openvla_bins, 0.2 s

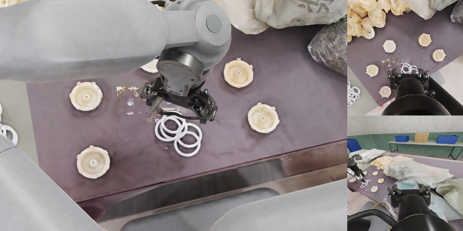R 500 -152 740, -55 -39 74, 78 -57 28, 88. L 5 0 860, -6 34 94, 95 32 -6, 88. Camera 844, 6 -34 -94

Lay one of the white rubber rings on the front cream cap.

128 128 128 128 128 128 255 127 130 132 128 128 128 191
